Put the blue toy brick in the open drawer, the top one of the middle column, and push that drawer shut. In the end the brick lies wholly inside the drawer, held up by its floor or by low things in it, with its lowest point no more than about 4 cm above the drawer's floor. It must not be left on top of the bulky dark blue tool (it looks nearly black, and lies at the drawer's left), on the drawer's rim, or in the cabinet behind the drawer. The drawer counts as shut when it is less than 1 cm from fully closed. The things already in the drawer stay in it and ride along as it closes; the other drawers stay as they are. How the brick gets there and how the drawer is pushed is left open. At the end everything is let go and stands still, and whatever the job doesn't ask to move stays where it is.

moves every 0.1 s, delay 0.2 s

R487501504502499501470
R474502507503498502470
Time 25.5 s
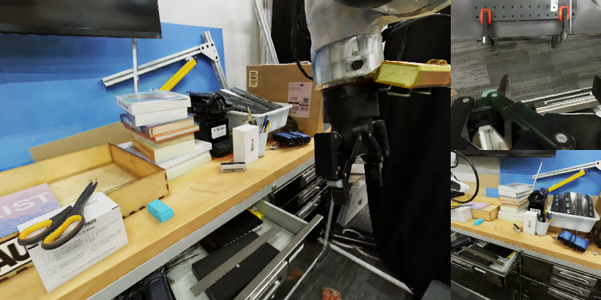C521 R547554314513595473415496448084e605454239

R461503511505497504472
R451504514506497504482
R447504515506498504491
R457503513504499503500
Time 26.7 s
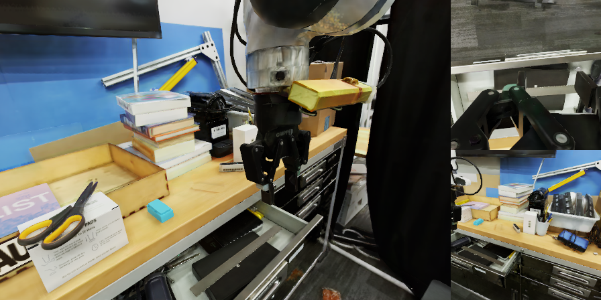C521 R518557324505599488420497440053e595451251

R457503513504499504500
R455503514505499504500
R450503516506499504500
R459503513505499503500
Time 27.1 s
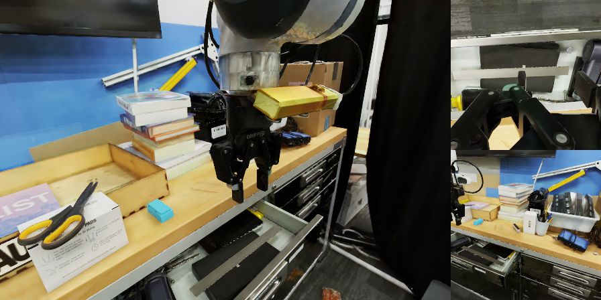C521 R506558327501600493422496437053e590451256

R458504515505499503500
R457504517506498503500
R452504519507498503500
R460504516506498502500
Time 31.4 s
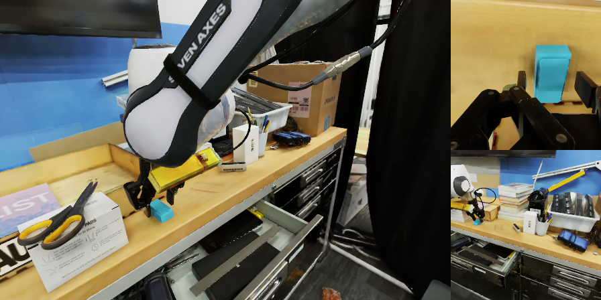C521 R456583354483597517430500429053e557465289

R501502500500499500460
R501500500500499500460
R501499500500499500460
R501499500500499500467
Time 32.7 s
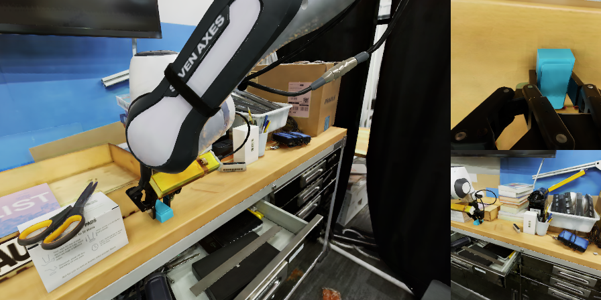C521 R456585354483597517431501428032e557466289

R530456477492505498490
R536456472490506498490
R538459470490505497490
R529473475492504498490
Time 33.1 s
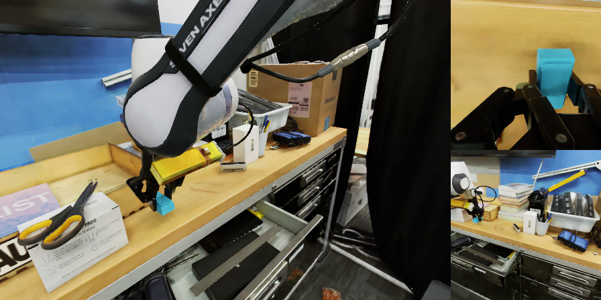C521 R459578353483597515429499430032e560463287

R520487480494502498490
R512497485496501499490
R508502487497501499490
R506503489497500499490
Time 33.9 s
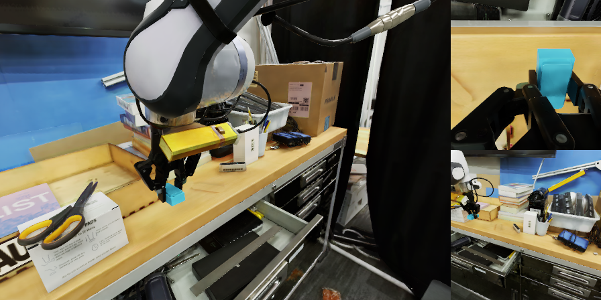C521 R466570347485598509426495433032e567458280

R502498499
hold
hold
hold
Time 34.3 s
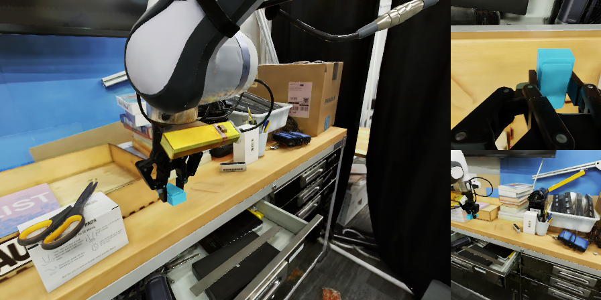C521 R467569346485599508426494433032e568457279

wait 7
R508501501
R517502501
R532502501
R543501500500499500490
R551500500
R539497499
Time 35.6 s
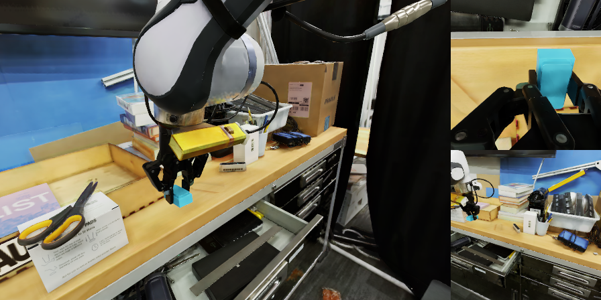C521 R472570346486599506426494433032e569457279

R540501499
R540505499
R543509499
R540520501502500500490
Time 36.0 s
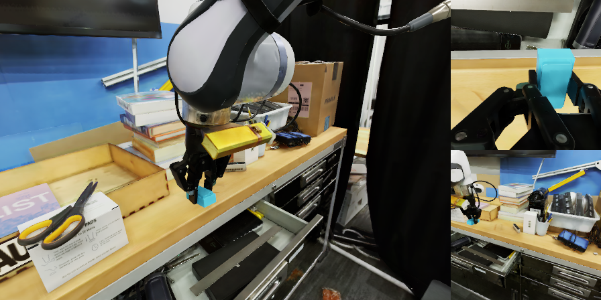C521 R484571346486599505427494432032e575455274

R534529502
R525532502
R514538502
R505543504
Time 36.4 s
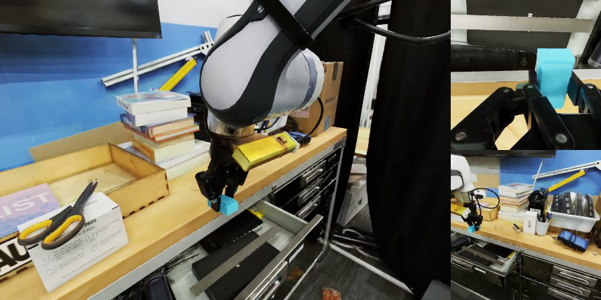C521 R495578346487599505427494432032e577454273

R498548506
R496538507
R495540508
R495540510
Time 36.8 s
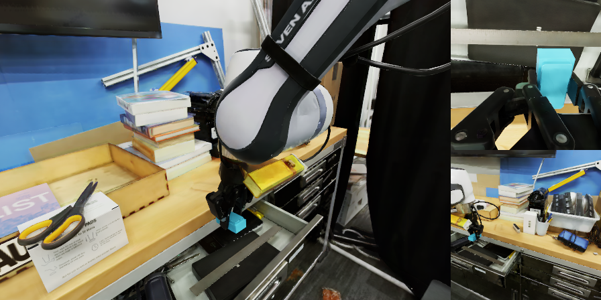C521 R498589345487599506426494433032e575455277

R494540510501499500490
R495532509
R494528510
R493524511
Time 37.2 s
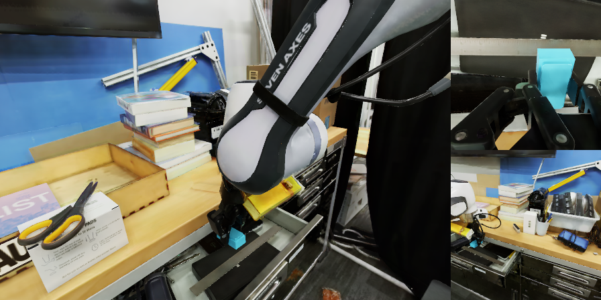C521 R498600345487599505426493433032e570458284

R492521512503499500490
R492519511503499500490
R492517510
R492513509
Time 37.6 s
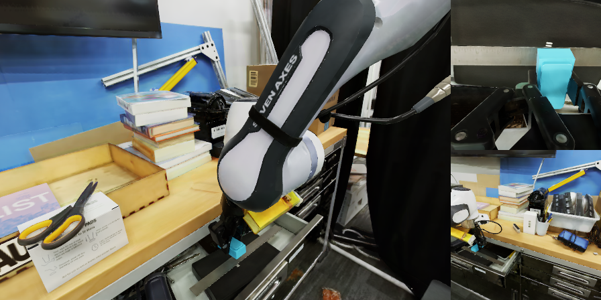C521 R498607346487599504426493433032e567461288

R492511508
R492510508
R492511508
R492512508
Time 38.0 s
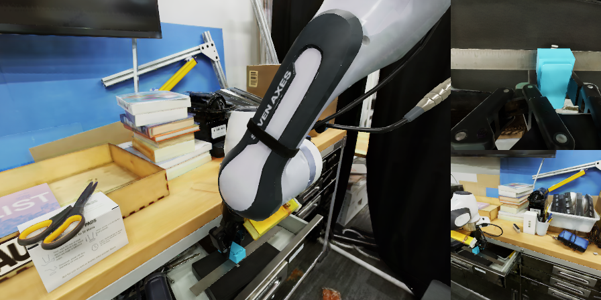C521 R498611346487599504427493432032e565463291

R492510508
R492508507502500500526
R492505507502500500526
R492503507502500500526
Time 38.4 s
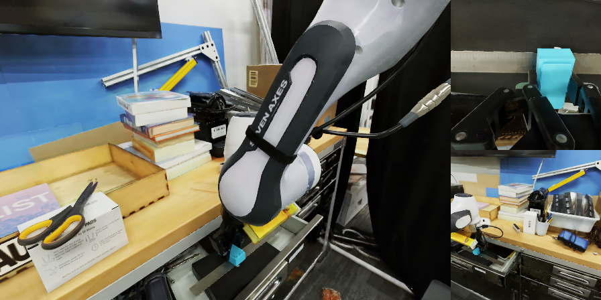C521 R498613347487599504427493432032e564464292

R493502507502500500519
R493502507502500500510
R494502505
R496502503
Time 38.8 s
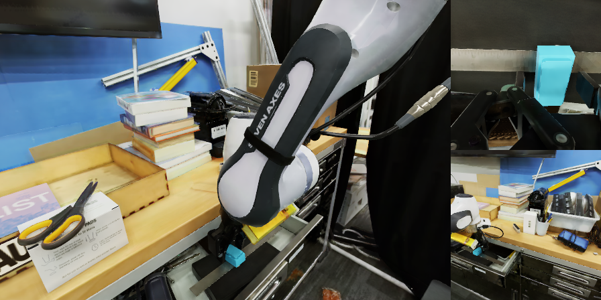C521 R497613347487599505427493432057e563465293

R498502501
hold
hold
hold
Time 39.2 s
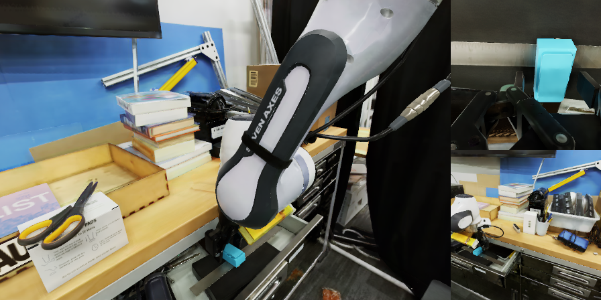C521 R496614348487599506427494432057e562466294

hold
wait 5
R505493496500500499527
R508487492500500499527
R519471480501500497524
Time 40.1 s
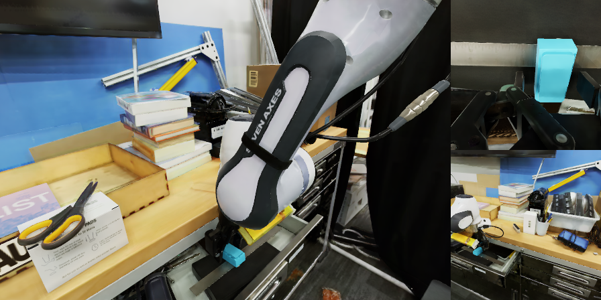C521 R496614348487599506427494432058e562465294

R530457468500500495515
R538455458499501494507
R541458453499501494500
R542466453499501494500
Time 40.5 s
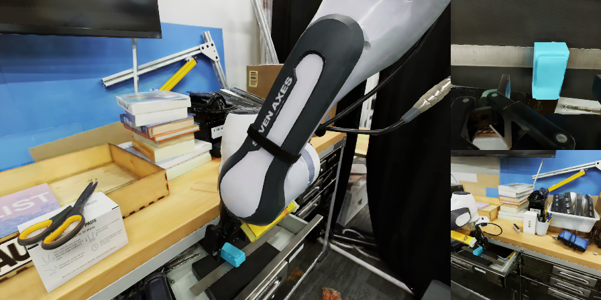C521 R498609346488599506427496432084e565462289

R541479451498500494500
R540488450497500494500
R537493452497500495500
R536497451496500495500
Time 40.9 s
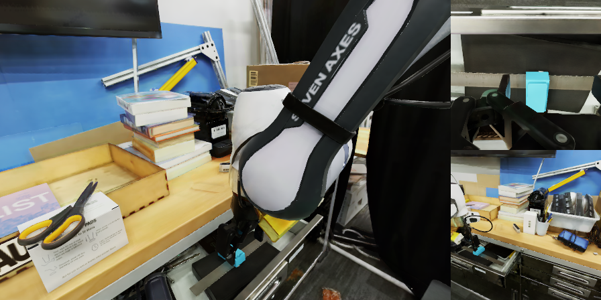C521 R506601334493600505426499433084e574455277

R535498451496500495500
R528497460497500496500
R522506468497501498500
R517515474
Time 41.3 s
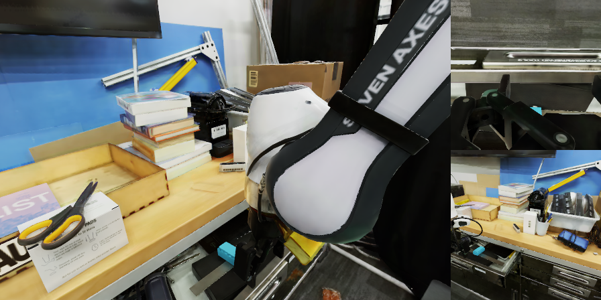C521 R515601322498600502427500432084e579453270

R511526482
R506534488
R499537496
R495537501
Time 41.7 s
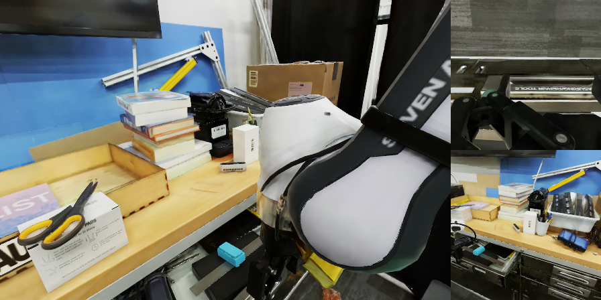C521 R519605316500600501426501432084e579453268

R490528509
R485519517500500500500
R481511523501500501500
R479506526502500503500
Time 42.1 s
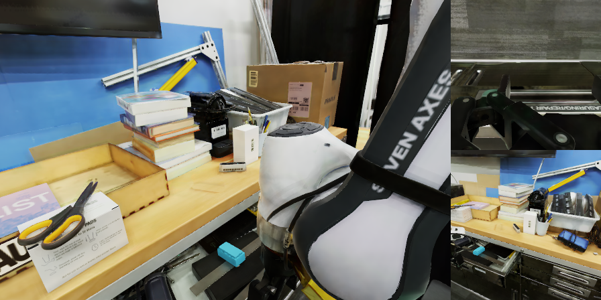C521 R518613315499600501426500432084e573455276

R474505530504501506500
R469504535507500510500
R470503533506500509500
R466503538507500511500
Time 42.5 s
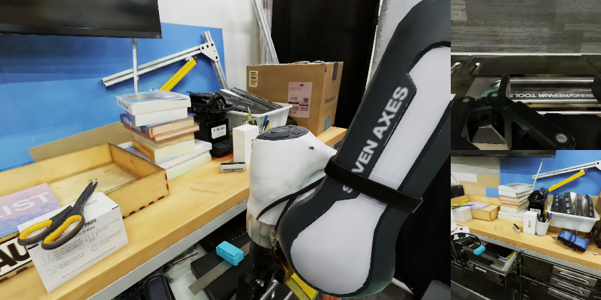C521 R514615320497600503426500433084e569457280

R463502540508500512500
R468502535507500510500
R466502538508500511500
R464502539509500511500
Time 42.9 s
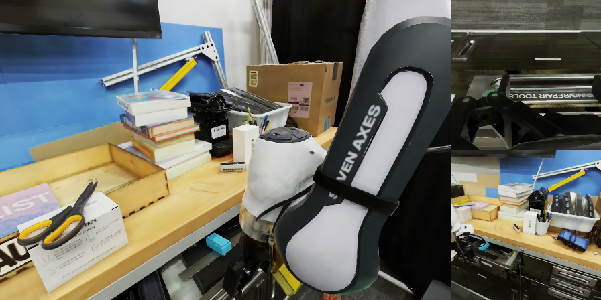C521 R506615329487599510426497433084e566460285

R469502534507500510500
R468503534507500510500
R470503533507500509500
R471503531507499509500
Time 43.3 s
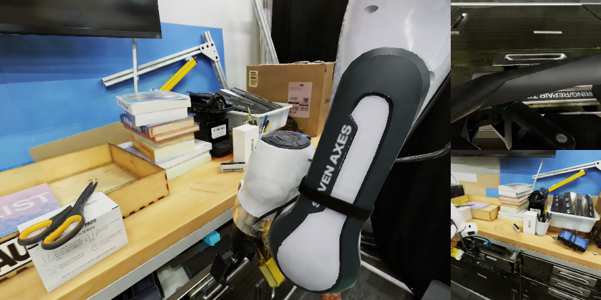C521 R498615337477596517426494433084e561463289

R476503526506499507500
R479503524505499505500
R482503521504499504500
R484503519504499503500
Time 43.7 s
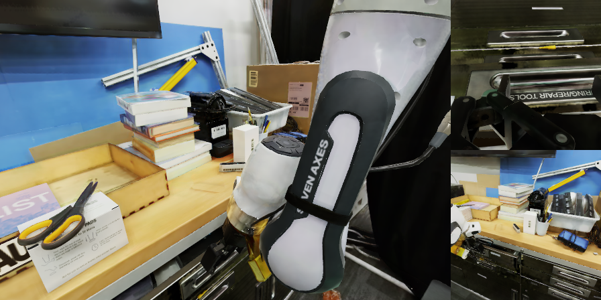C521 R492615344470593523426492433084e558467292

R485502517504499503500
R488503515503499503500
R488503514503499502500
R489503514503499502500
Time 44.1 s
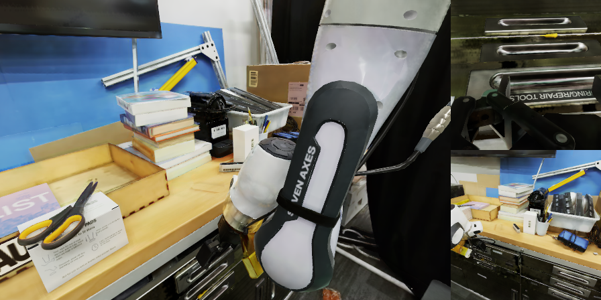C521 R489615347467591525427492433084e556469294

R488502515503499502500
R489502514503499502500
R491502512
R493502511
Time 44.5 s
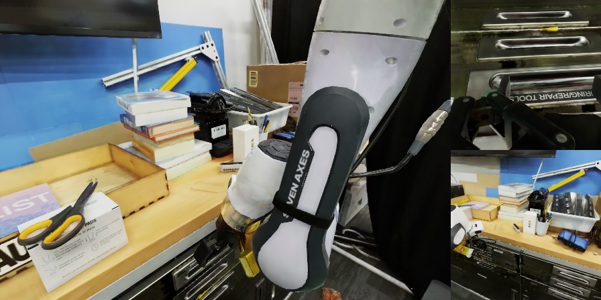C521 R487615349465590526427491433084e555470295

R494502509
R495502508
R495502508
R496502507
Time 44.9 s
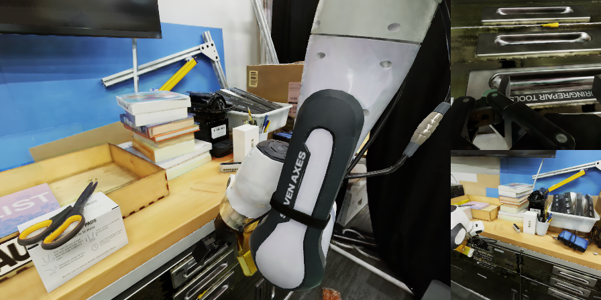C521 R486615350464590527427491433084e554471296

R497502506
R499501504
R500501502
hold
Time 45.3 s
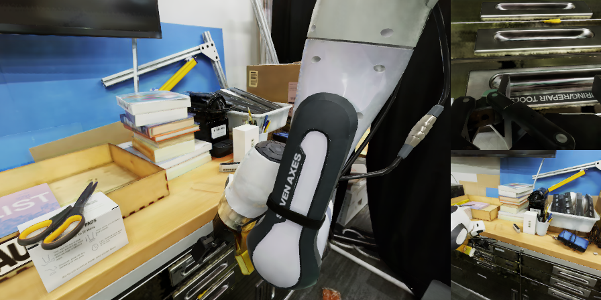C521 R485616351464589527427491432084e553472296

R500498501
R500498501
R500498501
R500498501
R500498501
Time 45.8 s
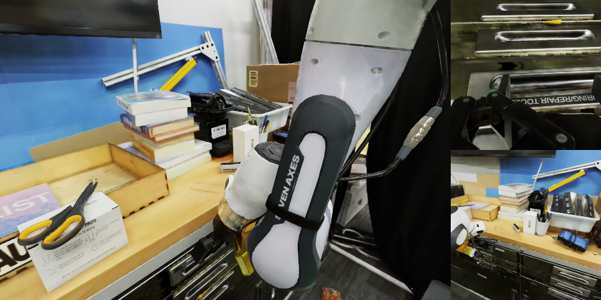C521 R485616351464589527427492432084e553472297

R500498501
R500498501
R500498501
R507494494499500498500
R514491486497500497500
R524474476495500494500
R533458466493500491500
R537450463492500490500
R539449463492500490500
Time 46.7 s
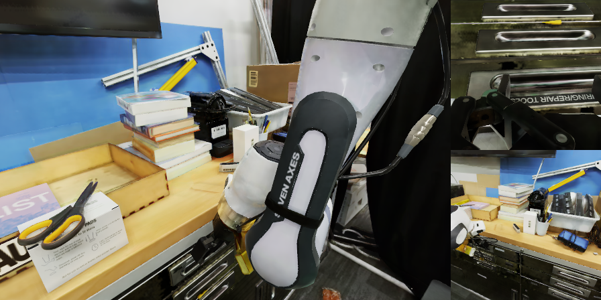C521 R486615351465590526427492432084e555470295

R536463470495500492500
R533479477497500493500
R528493481498500495500
R523501483498500495500
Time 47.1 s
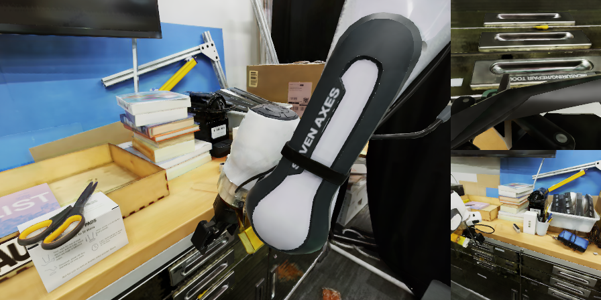C521 R489602345470593521427492432084e567461288

R520503485498500496500
R519502487498500496500
R516500489498500497500
R511497493
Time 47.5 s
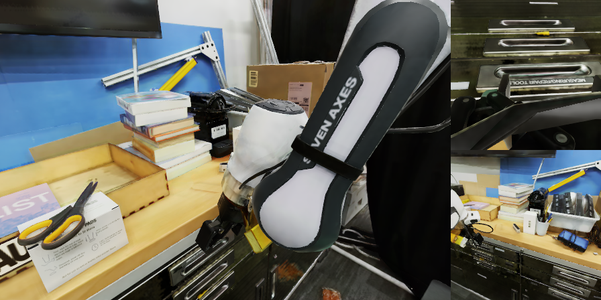C521 R492601343472594520427493432084e569459285

R506496497
R502497499
hold
R498501500
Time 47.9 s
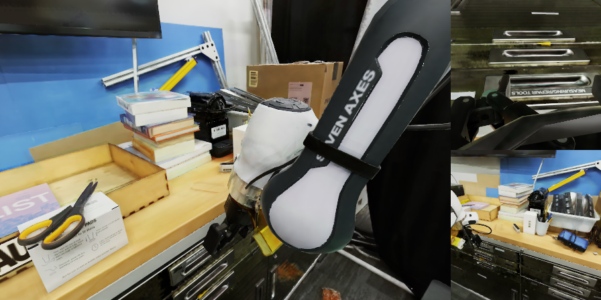C521 R496601341474595519427494432084e571458283

R498502501
R498502501
R498502501
R498502501
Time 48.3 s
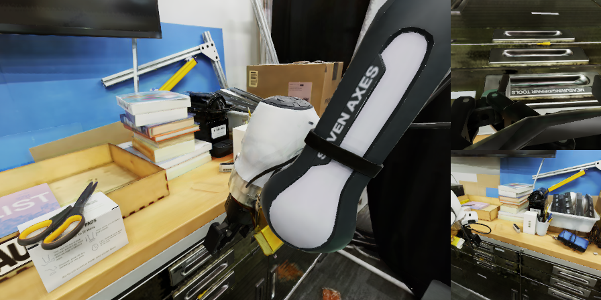C521 R496600340474595519427494432084e572457283

R498502501
R498502501
R498502501
R498502501
R498501501
R497501501
R497500502
R497500502
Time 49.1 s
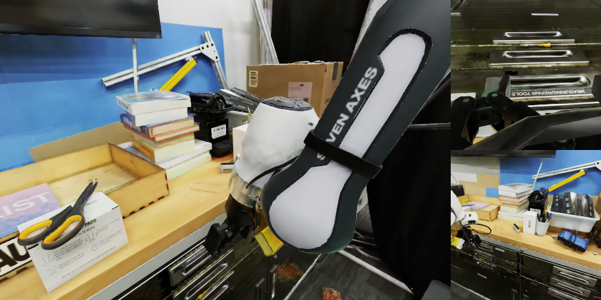C521 R496601340474595519427494432084e572458283

R498499502
hold
hold
hold
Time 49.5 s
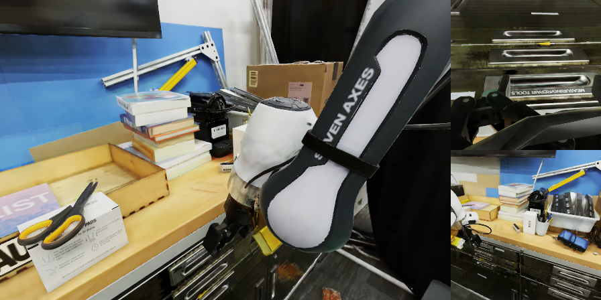C521 R496601341474595519427494432084e571458283

hold
hold
hold
hold
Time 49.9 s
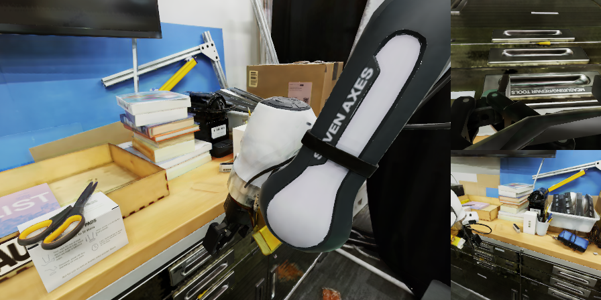C521 R495601341474595519427494432084e571458283

done
